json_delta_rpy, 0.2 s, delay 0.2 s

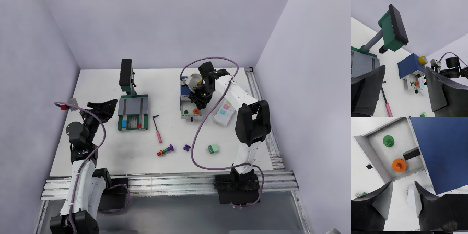R 372 -154 135, 19 35 -92, 90 -44 1, 39. L 289 256 277, 96 -25 11, -24 -60 77, 76. Camera -184 -2 954, 51 -2 -86, -3 -100 1

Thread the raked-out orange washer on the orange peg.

{"right": {"position": {"x": -1.4, "y": -1.1, "z": -6.6}, "rotation": {"roll": 0.0, "pitch": 0.3, "yaw": 1.7}}, "left": {"grip": 0.88}}
